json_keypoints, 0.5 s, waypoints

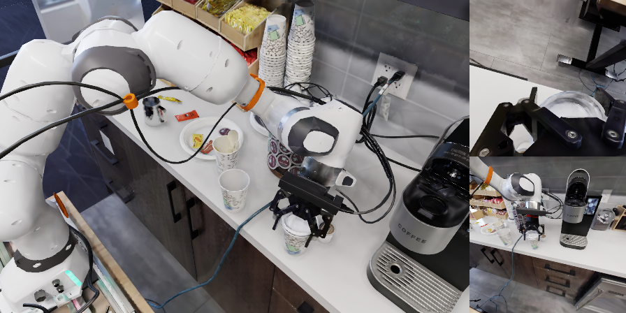R 451 -355 105, -47 -7 -88, -30 95 8, 83. Camera 13 -649 863, 48 55 -69, 75 -66 0
{"arm": {"points": [507.1, -346.6, 210.5, 465.9, -404.0, 100.7, 435.5, -305.9, 109.1]}}

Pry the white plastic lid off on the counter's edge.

{"arm": {"points": [505.7, -336.8, 184.3, 459.5, -379.8, 72.1, 433.5, -292.2, 87.6]}}
